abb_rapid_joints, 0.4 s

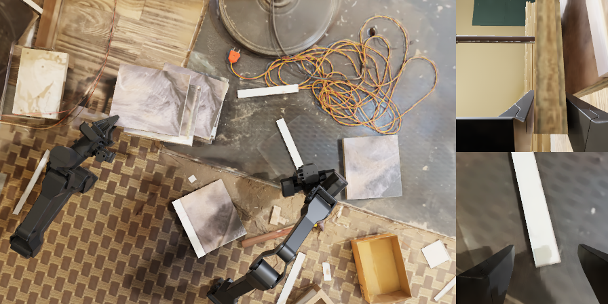R joints -4 126 95 -39 -24 -50, 493 -271 42, 33 38 -87, 77 -64 1, 56. L joints 7 16 17 -2 16 90, 247 289 255, 99 -15 -2, -2 -1 -100, 17. Camera 320 -73 1537, 4 3 -100, 63 -78 0
T_ROB_R: MoveAbsJ [-4.2,126.3,94.6,-39.2,-23.7,-50.2], vmax, fine, tool0;
T_ROB_R: g_MoveTo 55.9;
T_ROB_L: MoveAbsJ [7.4,15.7,17.1,-2.5,16.1,89.7], vmax, fine, tool0;
T_ROB_L: g_MoveTo 17.3;

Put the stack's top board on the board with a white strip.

T_ROB_R: MoveAbsJ [-4.1,126.3,94.6,-39.2,-23.7,-50.2], vmax, fine, tool0;
T_ROB_R: g_MoveTo 56.5;
T_ROB_L: MoveAbsJ [1.4,14.5,17.4,-4.0,15.5,89.7], vmax, fine, tool0;
T_ROB_L: g_MoveTo 0.0;
